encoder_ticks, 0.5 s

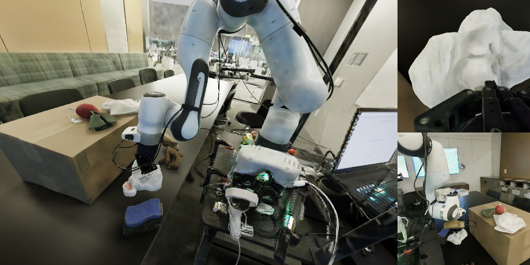R joints -3 40 18 -132 -37 176 -19, 469 214 131, 7 16 -98, -91 42 0, 0. Camera 195 564 627, 17 -84 -52, -95 -29 15
2012,2500,2251,542,1630,4053,1832,0

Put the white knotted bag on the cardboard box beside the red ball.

1990,2449,2285,520,1661,4024,1844,0
